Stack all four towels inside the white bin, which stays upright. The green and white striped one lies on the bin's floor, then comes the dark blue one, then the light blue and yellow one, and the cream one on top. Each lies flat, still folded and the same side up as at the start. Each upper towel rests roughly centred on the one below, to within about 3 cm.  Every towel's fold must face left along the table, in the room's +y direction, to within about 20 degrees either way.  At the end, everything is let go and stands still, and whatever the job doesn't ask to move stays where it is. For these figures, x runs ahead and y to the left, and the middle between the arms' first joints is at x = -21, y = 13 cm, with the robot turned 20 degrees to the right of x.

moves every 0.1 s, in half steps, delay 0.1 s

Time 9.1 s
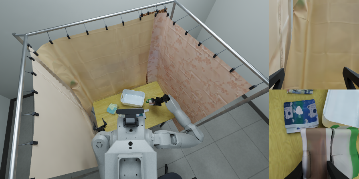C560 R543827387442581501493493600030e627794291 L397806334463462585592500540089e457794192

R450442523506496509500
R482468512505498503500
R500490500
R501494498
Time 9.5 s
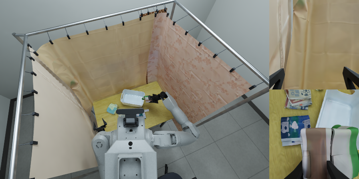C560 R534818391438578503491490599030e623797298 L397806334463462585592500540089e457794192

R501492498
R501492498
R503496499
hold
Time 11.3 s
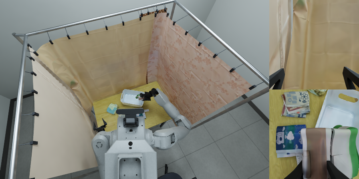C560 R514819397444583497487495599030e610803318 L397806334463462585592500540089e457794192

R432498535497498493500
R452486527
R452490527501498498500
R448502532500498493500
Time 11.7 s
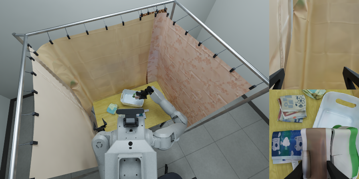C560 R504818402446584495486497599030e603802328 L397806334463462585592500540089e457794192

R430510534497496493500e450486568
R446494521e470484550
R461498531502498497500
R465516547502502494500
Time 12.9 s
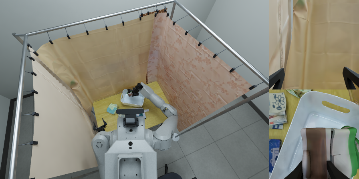C560 R484836420455589492483501599030e582801346 L397806334463462585592500540089e457794192

R480538525
R480536525
R480544535502500497500
R483560546502502494500
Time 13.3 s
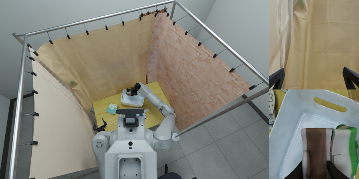C560 R480846427457590492483501599030e575802349 L397806334463462585592500540089e457794192

R481536524
R490526483
R502530455
R514544441
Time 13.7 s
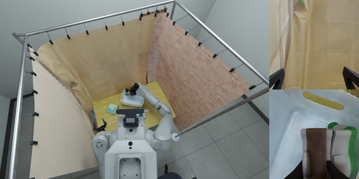C560 R477852429458590493483500599030e570804350 L397806334463462585592500540089e457794192

R515542454
R512528448492500497500
R512514438488500496500
R508502450490498498500
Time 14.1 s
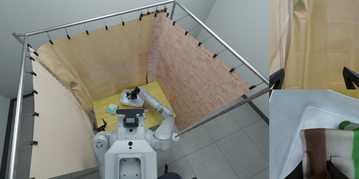C560 R480859418459590489483504599030e575808343 L397806334463462585592500540089e457794192

R511524452490500498500
R512542448487500498500
R509544448487500498500
R504550469488500496500
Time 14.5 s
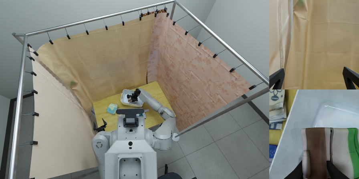C560 R482862409459590483483511598030e578809340 L397806334463462585592500540089e457794192

R500552493490500498500
R498556503494500498500
R493554500
R494546498
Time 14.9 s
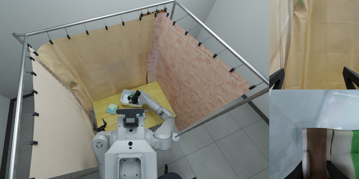C560 R483872407461589478484517597030e576811338 L397806334463462585592500540089e457794192

R494540498
R498528496498500499514
R501518496499500497506
R505516496
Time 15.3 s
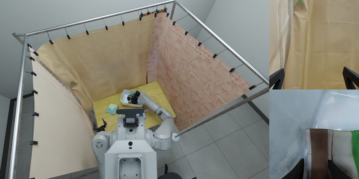C560 R481876408459589477483517597036e573812338 L397806334463462585592500540089e457794192

R503516495
R505514493
R505514493
R503512495
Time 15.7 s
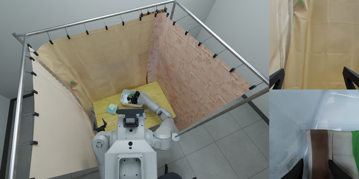C560 R481876408460589478483517597036e573812338 L397806334463462585592500540089e457794192

R503510495498500499506
R503508495498500499506
R503498499500500500505
R501490506
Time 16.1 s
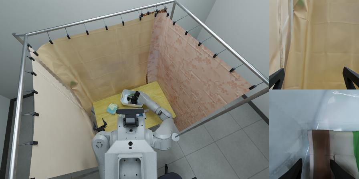C560 R481876407460589477483517597040e573812338 L397806334463462585592500540089e457794192

R502482508
R502474511
R501464513
R498456513
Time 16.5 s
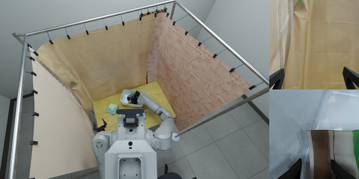C560 R482876407461589476484518597042e573812339 L397806334463462585592500540089e457794192

R497432515
R495410518
R507394525514500505500
R519384533523500506500
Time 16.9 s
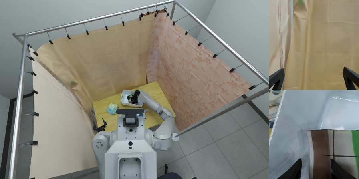C560 R482866407462589476483519597042e577809340 L397806334463462585592500540089e457794192

R532384532527500507500
R534390531528500505500
R521428519518500503500
R506464509508500503500e507498497
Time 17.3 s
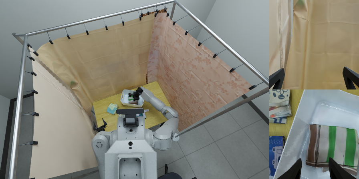C560 R488848412459591490483503599042e586805340 L397806334463462585592500540089e457794192

R495484504e494506498
R490490498
R491488499
R493484503
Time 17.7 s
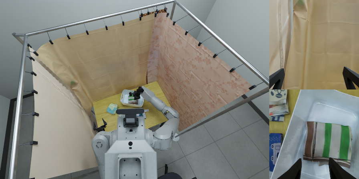C560 R489846413459591493484501599042e587805339 L397806334463462585592500540089e457794192

R496488502
R496492502
R497494501
R499496502
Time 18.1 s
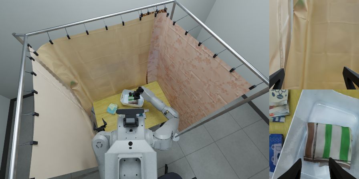C560 R488845413459591493484500599042e587805340 L397806334463462585592500540089e457794192

hold
hold
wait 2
R508504471499498502505
R514508444499498502505
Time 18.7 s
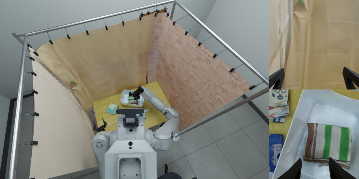C560 R488844413458590493483500599043e587805339 L397806334463462585592500540089e457794192

R517512444
R522522440497500501500
R521518434
R520516422499498502500
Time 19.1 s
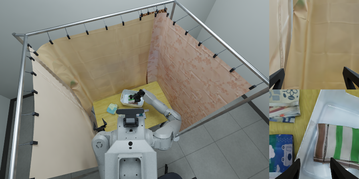C560 R490845402456590492482500598046e593807332 L397806334463462585592500540089e457794192

R524518424499498502500
R527518426
R524518427499498502500
R522518426e533508438
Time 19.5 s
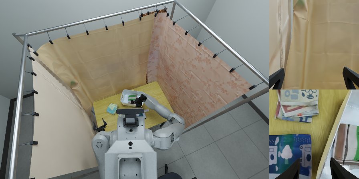C560 R494847388455589491481500598046e601808322 L397806334463462585592500540089e457794192

R522516426498498503500e532506437
R522518423
R523520421497498501500
R524516424497498501500
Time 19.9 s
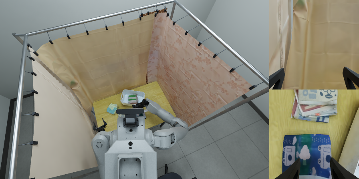C560 R497850374453588490479500598046e607808311 L397806334463462585592500540089e457794192

R522514426499498502500
R521530432499498502500
R519542440
R516542448497498501500
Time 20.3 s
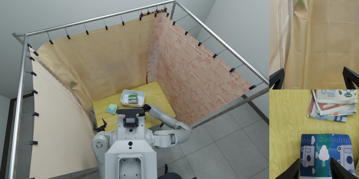C560 R501853361452587490478499597046e613807301 L397806334463462585592500540089e457794192

R511528466
R507526483
R502530494
R502530497e491510484
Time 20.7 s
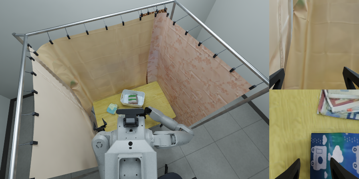C560 R503859355451586488477500597046e615807295 L397806334463462585592500540089e457794192

R501526498
R497522493
R499520497
R503520499
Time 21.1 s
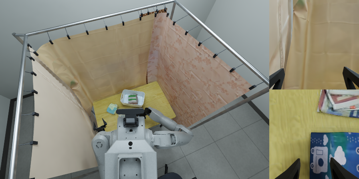C560 R503863355451586488477500597046e614808294 L397806334463462585592500540089e457794192

R502520497
R499520494
R499514494
R499508497
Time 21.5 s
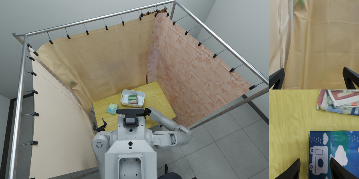C560 R503866355451587488477500597046e614809294 L397806334463462585592500540089e457794192

R501504498
R501504498
R501504498
R501504498
R501504498
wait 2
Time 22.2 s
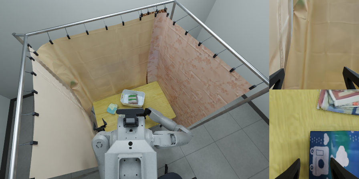C560 R503866355451587488477500597046e613809293 L397806334463462585592500540089e457794192

hold
R501524498
R501542498
R501536496
R498528496
R499526502
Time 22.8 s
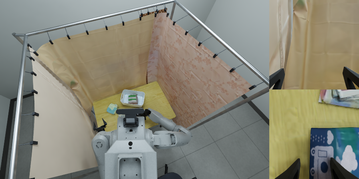C560 R503873355452587488477501597046e612810292 L397806334463462585592500540089e457794192

R501528503
R499522497
R498518499
R498516499
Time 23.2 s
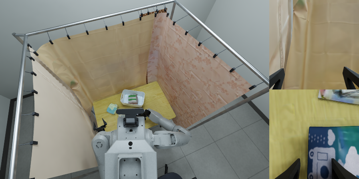C560 R503877355451587489477500597046e611811292 L397806334463462585592500540089e457794192

R498516499
R498516499
R500518500
R501518498
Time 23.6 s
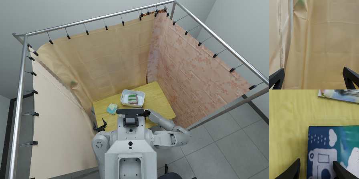C560 R503880355451586489477500597046e610812291 L397806334463462585592500540089e457794192

R502516497
R505512496
R505512496
R505512496
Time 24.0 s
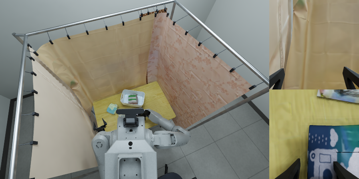C560 R502880356450586489477499597046e610812291 L397806334463462585592500540089e457794192

R505512496
R505510496
R505508496
R505508496
R504508498
R502506497
R504504498
R504504498
R504504498
R502504497
R502504497
R504504498
R504504498
R502504497
R502504497
R501504503498500499495
R500504510498500499495
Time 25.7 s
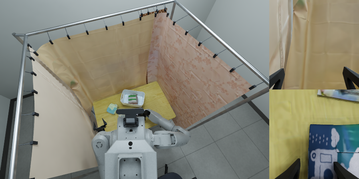C560 R502881356451586489477499597045e609812291 L397806334463462585592500540089e457794192

R500502510498500499492
R500502507500502500492
R502500504500502500492
R503498499498500499492
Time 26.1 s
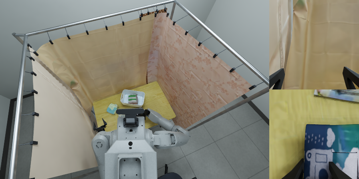C560 R502881357450586489477499597033e609813292 L397806334463462585592500540089e457794192

R502470508498500499492
R497440518498500499492
R493404531501500503495
R487378547504502505495
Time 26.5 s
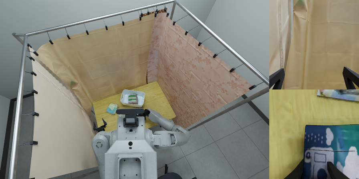C560 R503877356453587486477503597030e609812294 L397806334463462585592500540089e457794192

R486366556505504506506
R484366547504502505500
R481368541504502505500
R479366544504504505500
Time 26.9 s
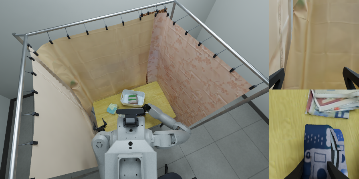C560 R501855364451586488480503598030e611809301 L397806334463462585592500540089e457794192

R478366546504504505500
R476366545505502506500
R473364542505502506500e478492563
R474364541505502506500e475488568
